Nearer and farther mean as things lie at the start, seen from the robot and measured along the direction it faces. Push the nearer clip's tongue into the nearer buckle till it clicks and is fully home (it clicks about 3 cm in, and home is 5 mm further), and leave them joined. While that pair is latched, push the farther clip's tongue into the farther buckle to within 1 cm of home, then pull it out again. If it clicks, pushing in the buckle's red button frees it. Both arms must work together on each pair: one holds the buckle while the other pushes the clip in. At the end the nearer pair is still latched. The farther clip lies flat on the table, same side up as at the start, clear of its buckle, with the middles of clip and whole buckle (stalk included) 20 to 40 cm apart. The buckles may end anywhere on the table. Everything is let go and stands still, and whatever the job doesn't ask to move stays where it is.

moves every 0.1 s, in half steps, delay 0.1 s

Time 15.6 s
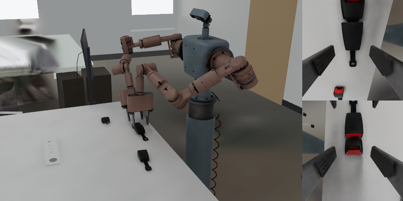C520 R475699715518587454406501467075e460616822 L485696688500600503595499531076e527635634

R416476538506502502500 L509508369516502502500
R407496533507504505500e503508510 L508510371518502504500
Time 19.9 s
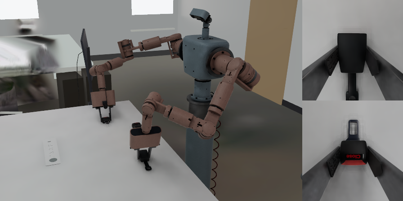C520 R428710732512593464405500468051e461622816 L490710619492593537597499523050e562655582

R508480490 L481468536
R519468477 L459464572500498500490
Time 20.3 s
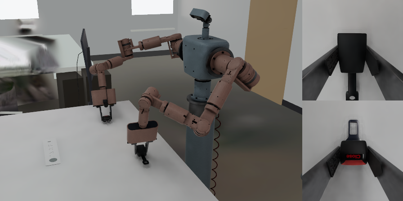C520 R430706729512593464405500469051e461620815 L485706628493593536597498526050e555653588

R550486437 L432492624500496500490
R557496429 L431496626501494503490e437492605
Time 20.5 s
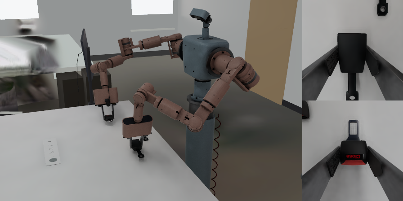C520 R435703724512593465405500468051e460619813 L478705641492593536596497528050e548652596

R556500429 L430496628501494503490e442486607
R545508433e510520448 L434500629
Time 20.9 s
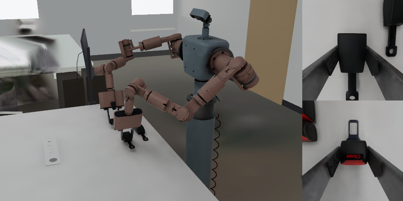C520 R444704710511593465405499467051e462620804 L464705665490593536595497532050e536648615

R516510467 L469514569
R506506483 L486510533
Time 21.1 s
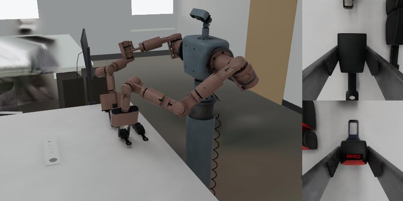C520 R447705706512593465406499467051e463622800 L460707674490593536594497533050e533645623

R502502494 L496500511e497492497
Le498494489
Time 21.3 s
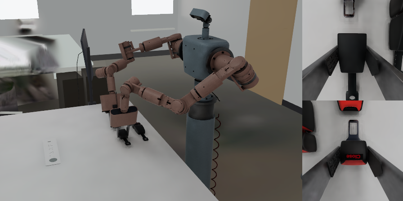C520 R447706705512593465406500467051e463622798 L459708676490593535594497533050e532644625

hold
hold
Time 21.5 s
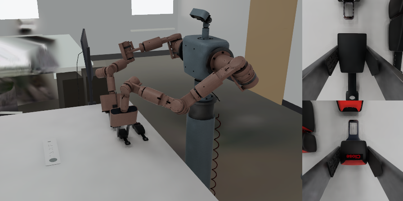C520 R447706705512593465406500467051e463622798 L459708677490593535594498533050e532643624

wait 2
R505502493
R509504488
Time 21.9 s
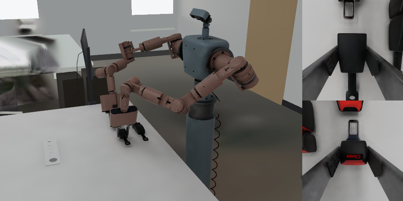C520 R447706705512593465406500467051e463622798 L459707677490593535594498533050e532643624

R511504487498500499490
R511504487
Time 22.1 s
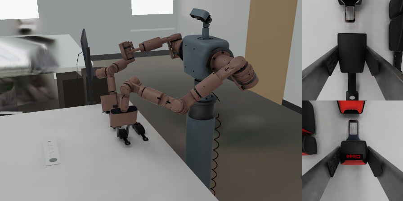C520 R448706703512593465406500467051e463622797 L459707677490593535594498533050e532643624

R510506489
R511506487499500497490
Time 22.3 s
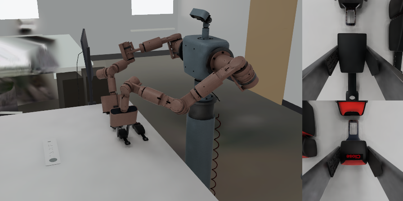C520 R448707703512593465405500467051e464623797 L458707677490593535594498533050e532643624

R509502486
R508500484
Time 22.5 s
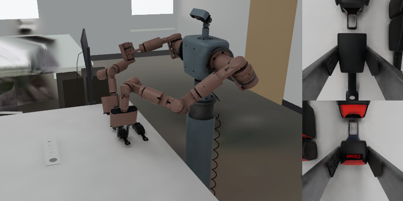C520 R450707701513593464406500467051e464623796 L458707677490593535594498533050e532643624

R506500483
R506500483
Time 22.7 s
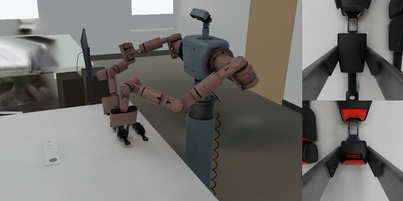C520 R450707700513592464406500467051e464623795 L458707677490593535594498533050e532643624

R506500483
R507500481
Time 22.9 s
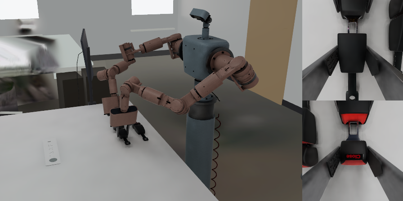C520 R451707698513592464406501467051e465624792 L459707677490593535594498533050e532643624

R507500481
R506500483
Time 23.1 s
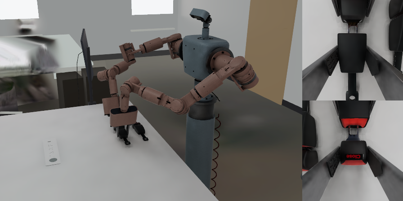C520 R452707696513592464406501467051e466624791 L459707677490593535594498533050e532643624

R506500483
R506500483
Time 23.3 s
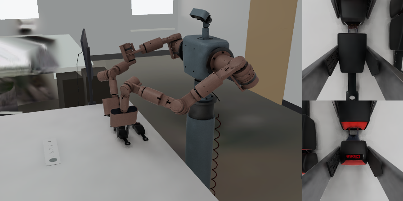C520 R452708694513593464406501467051e466624789 L459708676490593535594498533050e532643624

R504500489
R504498495
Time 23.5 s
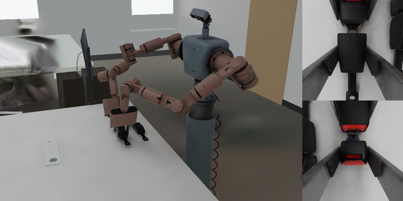C520 R453708693513593464405501467051e467623788 L459708676490593535594498533050e532643624

hold
hold
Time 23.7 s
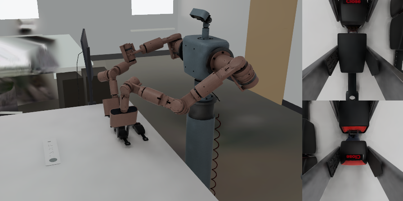C520 R453708693513593464405501467051e467623787 L459708676490593535594498533050e532643624

hold
R501500498
R501500496
R501500496
hold
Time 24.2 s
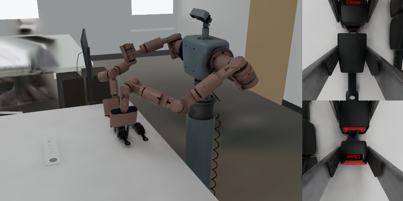C520 R453708692513593464405501467051e467623787 L459708676490593535594498533050e532643624

hold
hold
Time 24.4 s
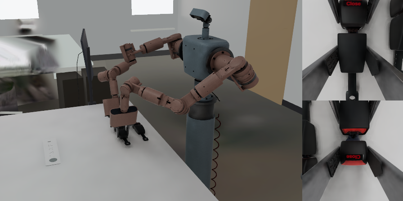C520 R453708692513593464405501467051e467623787 L459708676490593535594498533050e532643624

hold
R501500498
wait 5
R498500506 L501500498
R495500513 L502500494
R493500521 L502502494
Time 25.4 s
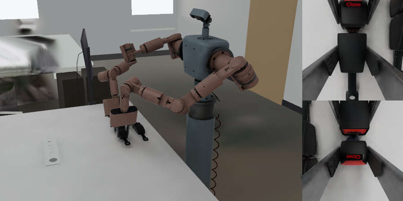C520 R453707692513593464405501467051e467623787 L459708676490593535594498533050e532643624

R490500528 L502502494e500492477
R485502537 L502502494e499490474
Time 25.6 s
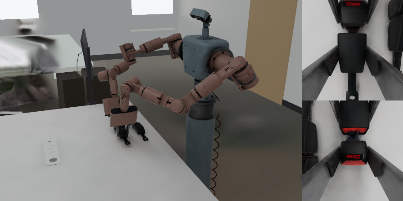C520 R453707694513592464406500467051e466623789 L459707677490593536594498533050e532643623

R482502543 L502502490
R464498589501500503490 L499500496
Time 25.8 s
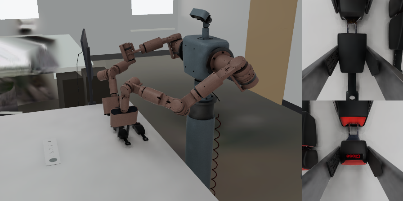C520 R451707697513592464406500467051e465623794 L459708676490593535594498533050e532642621

R446496632503500503490
R442498630505502504490 L501504498e499494485
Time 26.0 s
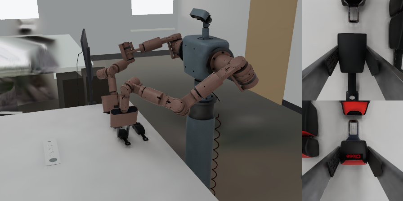C520 R448706707512592464406499466051e463623801 L459707676490593535594498533050e531641621

R454498603e494506581 L501506498e500496483
R471506568e501516551 L499510496
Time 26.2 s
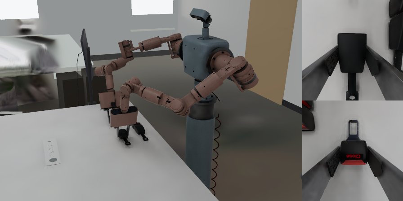C520 R442706719511593465406499467051e461623812 L459708676490593536594498533050e531641620

R480516550 L501516498499500502490
R490520526 L503514499
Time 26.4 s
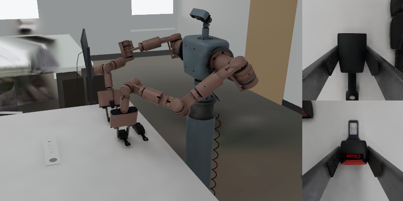C520 R439707726511593465406498467051e461624817 L459708676489593535594498533050e531641619

R497518509 L503512499
R501510503502500501526 L500506500500500500528
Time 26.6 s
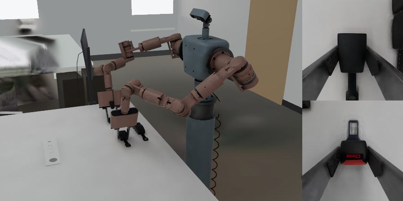C520 R439709728511593466406499467051e462625818 L459710676489593536594498533050e532642619

R500504500502500501526 L500502500500500500528
R500500500500500500517 L501500498500500500519
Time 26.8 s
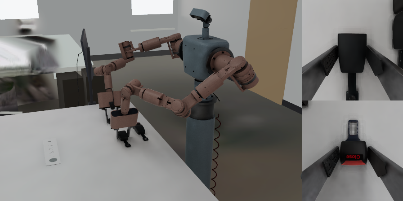C520 R439710728511593466406499467067e462625818 L459710676489593536594499533067e532642619

hold
hold
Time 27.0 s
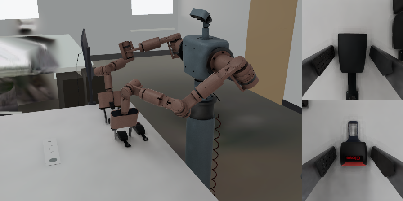C520 R439710728511593466406499467075e462625818 L459710676489593536594499533076e532642619

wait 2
R498482506500500500506 L503484492500500500506
R496466511500500500506 L505466487500500500506
R490440522 L506440477
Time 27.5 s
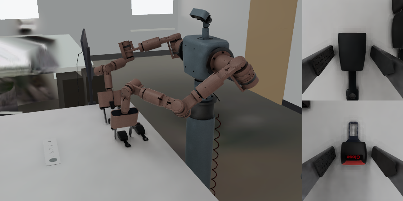C520 R439708729511593466406499467080e462624819 L459708675489593535594499533081e532641618

R489420530 L509422469
R489428524 L506432472
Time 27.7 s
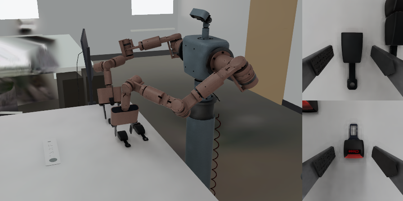C520 R438701731511593466406499467081e461621821 L460702673489593536594499533082e532640615

R491446518 L504450478
R495474509 L502474490
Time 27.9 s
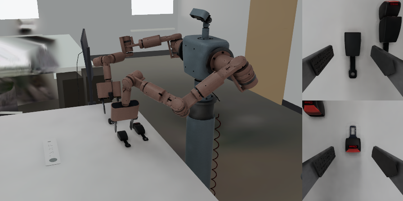C520 R437694733511593466406499467081e460617824 L461695670489593536594499533082e531637613

R497492503 L499492496
hold
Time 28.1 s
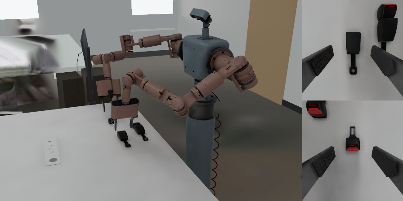C520 R437692734510593466406498467081e460616824 L460693669488593535594499533082e531636612

hold
hold
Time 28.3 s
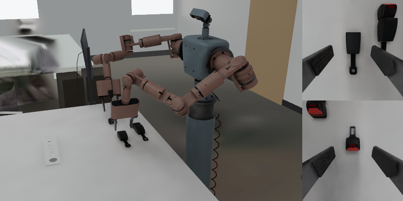C520 R437692734510593466406498467081e460616824 L460693669488593535594499533082e531636612

hold
hold
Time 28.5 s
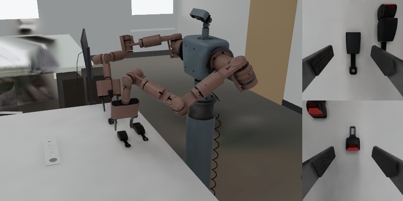C520 R437692734510593466406498467081e460616824 L460693669488593535594499533082e531636612

hold
hold
